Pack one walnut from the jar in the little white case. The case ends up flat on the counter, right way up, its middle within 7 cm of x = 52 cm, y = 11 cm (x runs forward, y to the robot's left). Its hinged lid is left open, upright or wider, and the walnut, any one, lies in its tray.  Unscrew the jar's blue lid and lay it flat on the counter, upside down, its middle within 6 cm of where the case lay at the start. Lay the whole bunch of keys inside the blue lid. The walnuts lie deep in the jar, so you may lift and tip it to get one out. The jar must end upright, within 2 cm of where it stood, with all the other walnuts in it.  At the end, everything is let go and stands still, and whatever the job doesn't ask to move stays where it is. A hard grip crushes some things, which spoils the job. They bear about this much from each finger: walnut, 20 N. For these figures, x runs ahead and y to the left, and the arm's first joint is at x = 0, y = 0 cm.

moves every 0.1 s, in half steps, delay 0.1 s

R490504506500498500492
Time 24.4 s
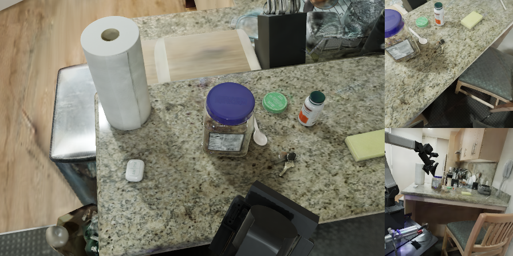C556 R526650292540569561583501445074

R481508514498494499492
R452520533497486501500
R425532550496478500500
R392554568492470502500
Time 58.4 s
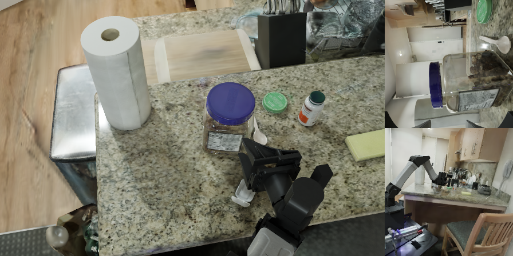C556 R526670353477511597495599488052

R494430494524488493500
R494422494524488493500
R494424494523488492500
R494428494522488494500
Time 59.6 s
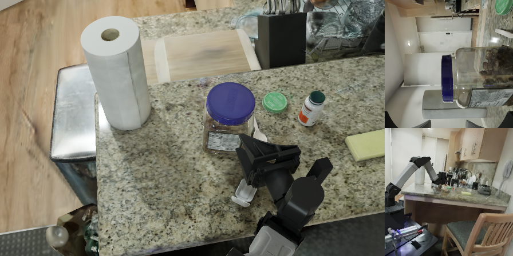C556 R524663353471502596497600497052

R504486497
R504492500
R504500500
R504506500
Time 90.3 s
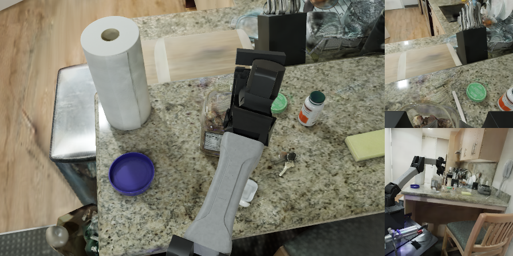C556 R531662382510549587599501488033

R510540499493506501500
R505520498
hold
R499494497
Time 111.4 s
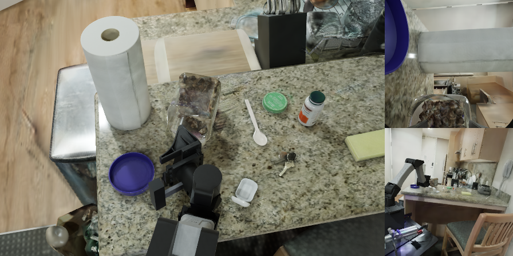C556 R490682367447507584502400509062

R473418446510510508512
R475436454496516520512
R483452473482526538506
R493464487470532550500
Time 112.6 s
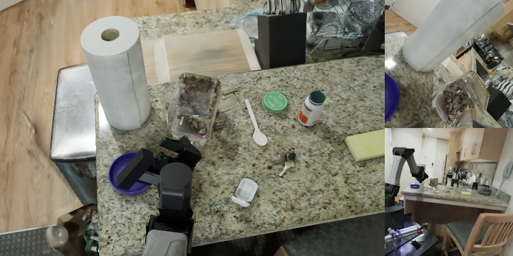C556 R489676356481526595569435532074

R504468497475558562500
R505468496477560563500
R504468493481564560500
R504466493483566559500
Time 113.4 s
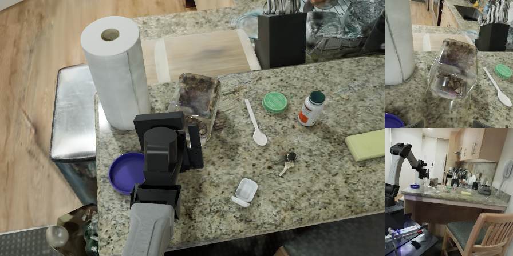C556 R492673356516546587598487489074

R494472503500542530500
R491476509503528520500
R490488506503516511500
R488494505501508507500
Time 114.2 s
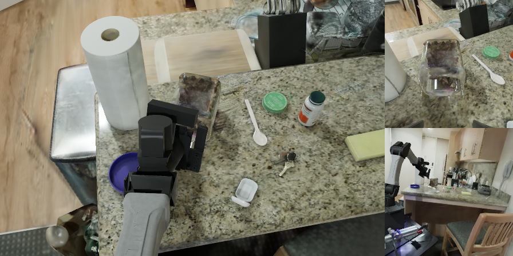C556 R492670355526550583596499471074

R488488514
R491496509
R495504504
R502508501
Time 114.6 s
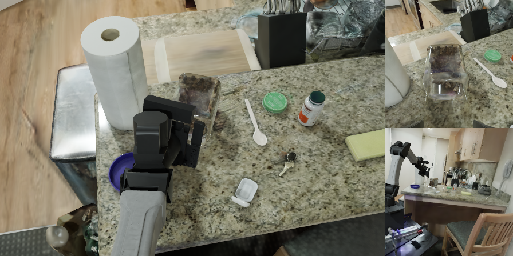C556 R491668356525548584596500471074

R504504502
hold
R502496501
R502496501
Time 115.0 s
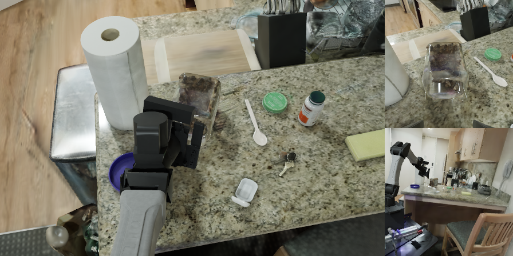C556 R491669357526549583596500471074

R502496501
R502496501
hold
R502496501
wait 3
R502498513503498499500
R503496524
R506496547505494498500
R508502564505492498500
R512506573504490497500
R518508576505488496500
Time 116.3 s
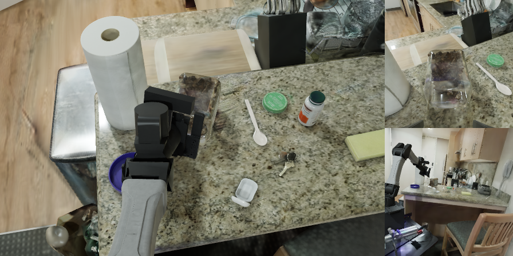C556 R492668365526546585596500471074

R516508561504488497500
R512508548504490497500
R504514530503490499500
R499520518503490499500
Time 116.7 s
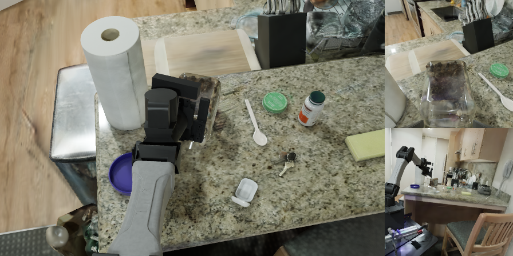C556 R494669374525543586596500472074

R497526510502492501500
R498528508502492501500
R500536504500492500500
R500546500497492501500
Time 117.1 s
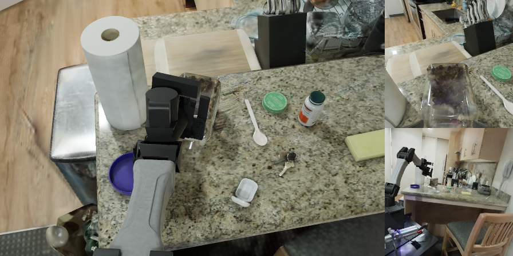C556 R494669376525541588596500473074

R499554497496494500500
R499560493495494502500
R499558493493494501500
R500554491493494501500
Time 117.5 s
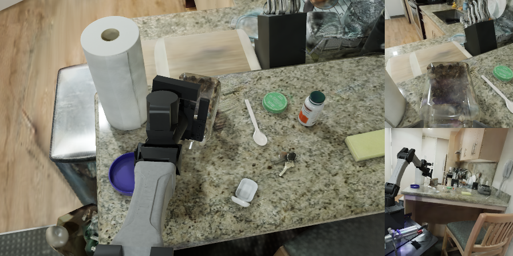C556 R494673375524541588596500473074

R501544494496494500500
R499538493496494500500
R500534496496494500500
R500532496496494500500
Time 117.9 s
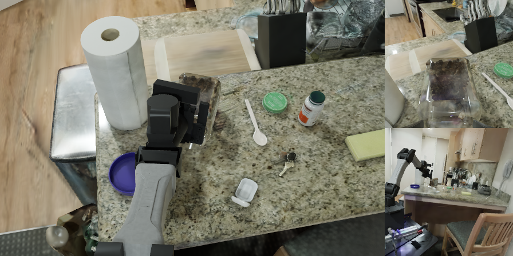C556 R494674375524542588596500473074

R500532496496494500500
R501532494496494500500
R499530493495494502500
R500522496495496502500
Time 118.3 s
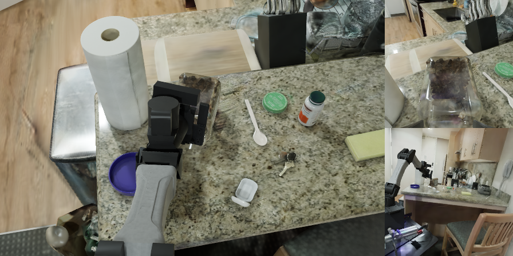C556 R494677375523542587597500474074

R498510499
R496508498
R496508498
R496508498
R496508498
R496508498
R496506498
R496506498
R496506498
R496506498
R496506498
R496506498
R496506498
R496506498
R496506498
R496506498
R496506498
R496526486490498501500
R496548475481498501500
R494574460472498501500
R493600446462498502500
R494626433454498505500
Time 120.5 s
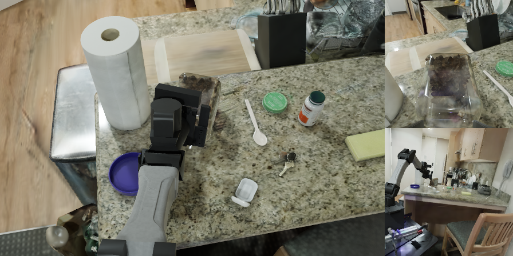C556 R495677375522543587597499475074

R491650420445498504500
R490676406435498506500
R488702393426498505500
R488712389424498506500
R488726381421498507500
R490726381421498507500
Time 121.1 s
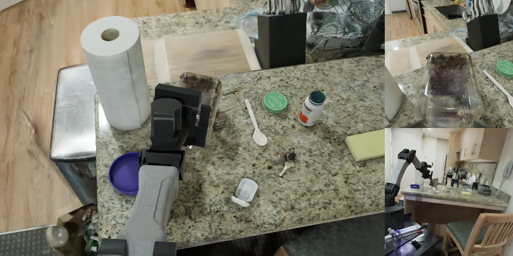C556 R495677375522543588597499476074

R488724380421500507500
R485724369421500507500
R482724358421500507500
R482720349426500505500
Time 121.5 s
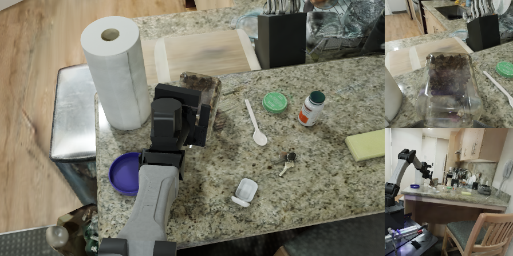C556 R495677375522542588597499476075

R481716339429500504500
R479702335439500503500
R479686343449502502500
R482678353449502502500
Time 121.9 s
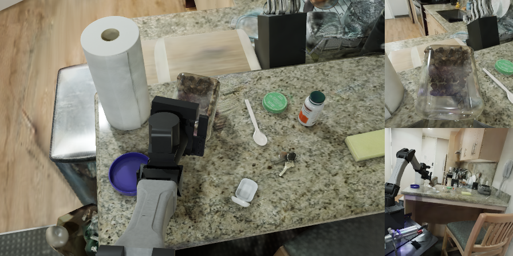C556 R493680368522537590597499477075

R484674363444502501500
R486670376440502501500
R486670385436502501500
R487668390433504502500
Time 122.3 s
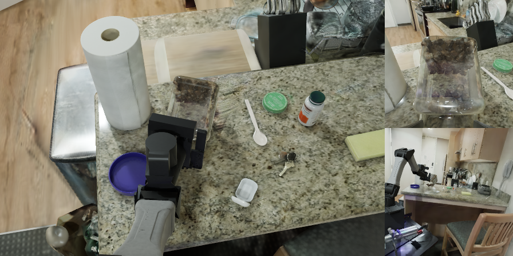C556 R493681364522532592597500477075

R488670393433504502500
R488670393433504502500
R488670393433504502500
R488670393433504502500
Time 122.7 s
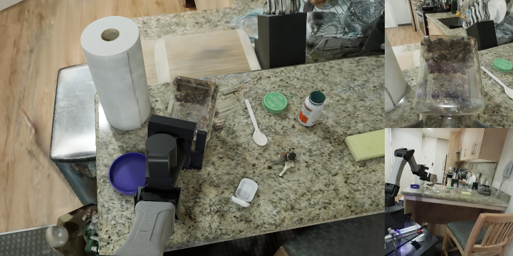C556 R493681364522532592597500477075

R488670393433504502500
R490664398433504502500
R489658403435504503500
R491648413437504502500
R490638422439504503500
R493628430441504504500
R493618437445504504500
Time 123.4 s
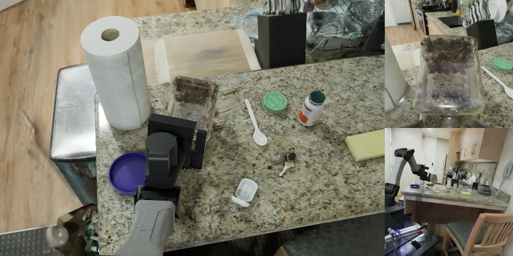C556 R493681365522534592597500477075

R492610443450504504500
R494602449454504505500
R495600451451504505500
R495600454449504506500
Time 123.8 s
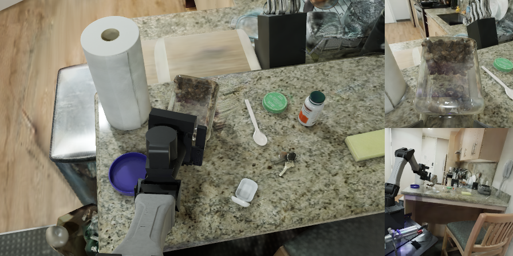C556 R493680366522536591597499477075

R500598463449504506500
R500594470449504506500
R505588473453504506500
R507582479461504504500
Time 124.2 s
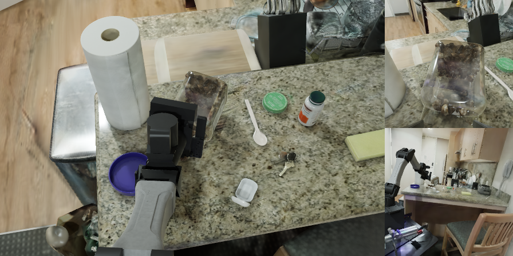C556 R493679371521542588597499477074

R505574478468504505500
R505568482472504505500
R505558482475504504500
R505550482479504505500
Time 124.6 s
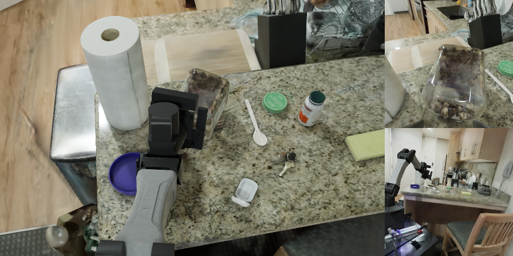C556 R493678375521542588597499477074

R503544481482502504500
R505534482485502503500
R505522482485504503500
R503512481485504503500
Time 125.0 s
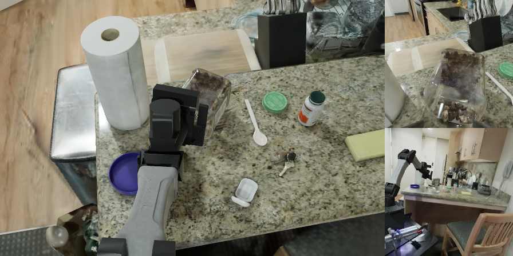C556 R494677376521542588597499477074

R505482482487504502500
R506454485490504501500
R506422485499506502500
R505388487510506499500
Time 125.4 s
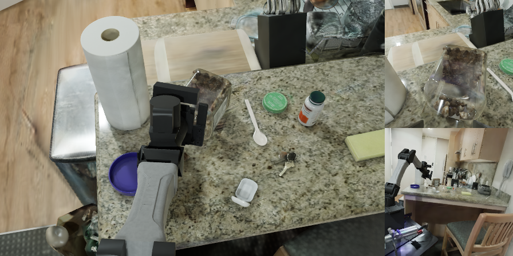C556 R493678374519550585598499478074

R500382463519506499500
R492374439524506497500
R490388422527508497464
R488406427531506497464
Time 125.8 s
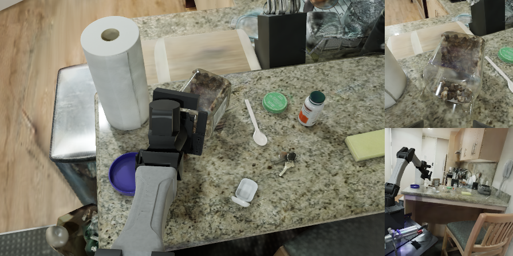C556 R492678363519555581597499478060

R487444454531506497478
R490476472527506497500
R496490486525508496507
R498492492527508497500
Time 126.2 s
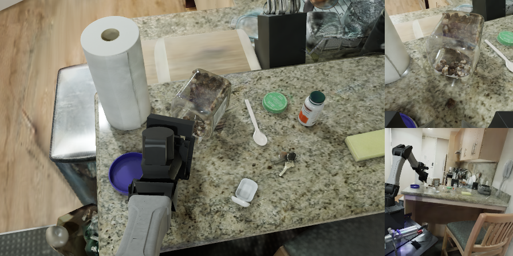C556 R489688351517559579598499479038

R502478501527508497500
R502470508525508496500
R505448521528508495500
R506438526528508495500
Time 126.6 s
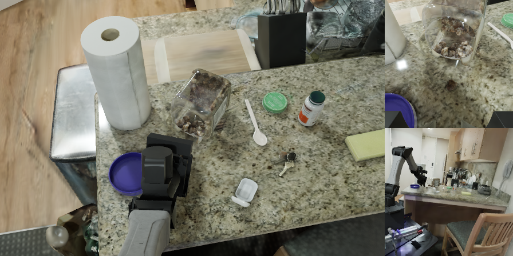C556 R488695347517560578598500479038

R506436526526508494500
R507438524524508493500
R507440524524508493500
R508440523524508493500
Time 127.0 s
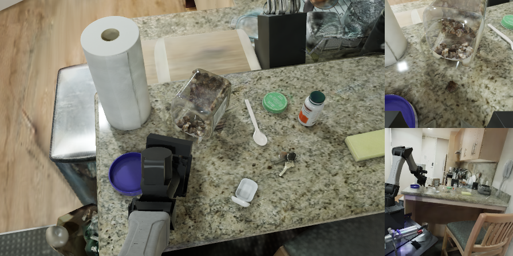C556 R488694348517558579598500479038

R509442521522508494500
R511448517519506494500
R511452513515506497500
R506460510513502498500
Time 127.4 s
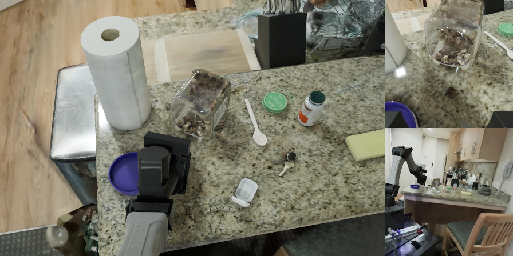C556 R488690350520552583597499476038

R504476505507502499500
R500494500
R500510496
R498512495
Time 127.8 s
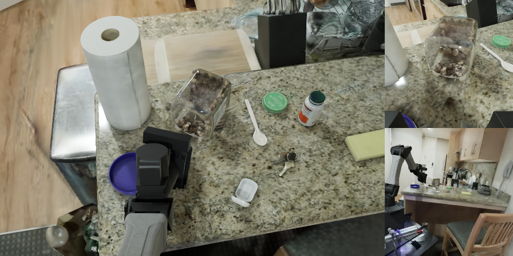C556 R489686351522548585597500475038

R498512495
R498510495
R498510495
R498510495
R499510497
R499508497
R499508497
R499508497
R499506497
R498506499
R500504500
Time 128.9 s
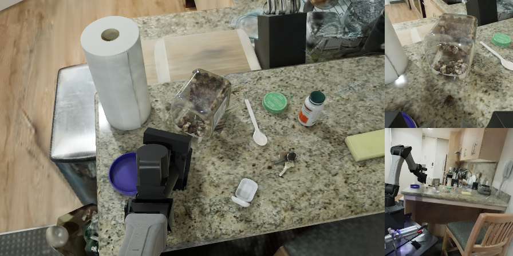C556 R489687351522549584597500475038

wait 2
R500508512500494500500
R499514522499488502500
R508526543497482501500
R513538564497478501500
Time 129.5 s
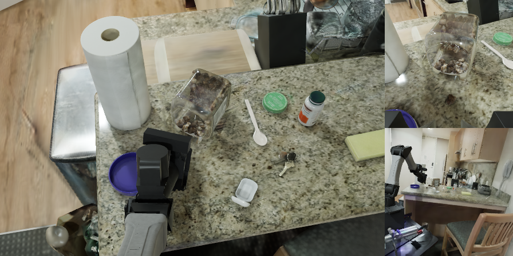C556 R488688352519550584598501478038

R526538569498480499500
R531534565499484497500
R521526548502488496500
R513520539504490497500
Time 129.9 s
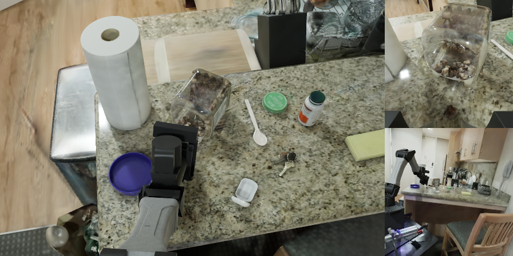C556 R492695360514552584599501483038

R508520527504492497500
R510518528505494498500
R511516529508496498500
R512512532508496498500
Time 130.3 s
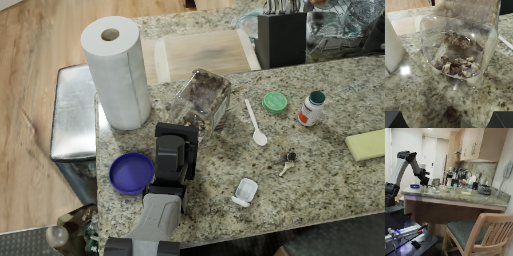C556 R491700361512555583599501485038

R514508533511496497500
R514506533511496497500
R512498532511496497500
R513496530511498497500
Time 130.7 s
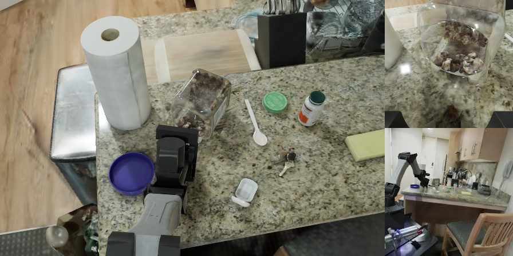C556 R491702362512555583599500485038

R512496527510498499500
R512496525508498498500
R513496523508498498500
R513496523508498498500
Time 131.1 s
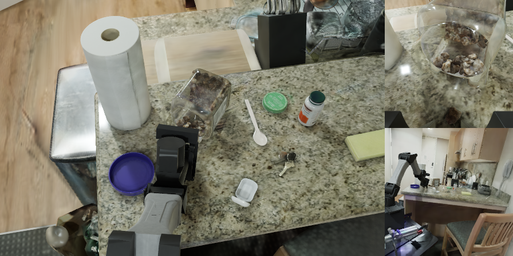C556 R491702363512554583599500485038

R510496519508498498500
R508496511
R503496506
R500498504
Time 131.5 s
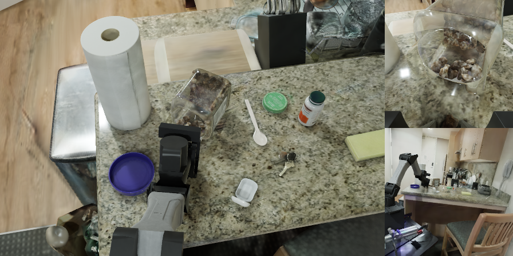C556 R493702365512552585599500486038

hold
R499498502500500500495
R500498500500500500495
R500498500500500500495
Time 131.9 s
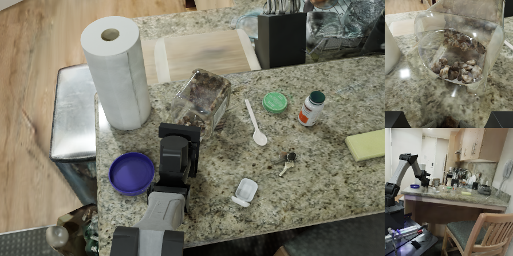C556 R493702365512551585599500486030

R499500497499500502495
R498500499499500502495
R501500498499500502495
R501500498499500502495
